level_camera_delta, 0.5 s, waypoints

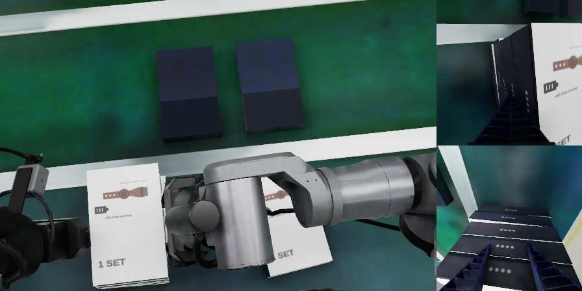R -80 950 139, -30 95 10, 11 14 -98, 58. L -203 950 128, 39 88 29, 92 -40 -1, 0. Camera 1079, 0 96 27, 100 0 0

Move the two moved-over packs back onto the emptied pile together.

R494496499500500501499 L506496500500501500500
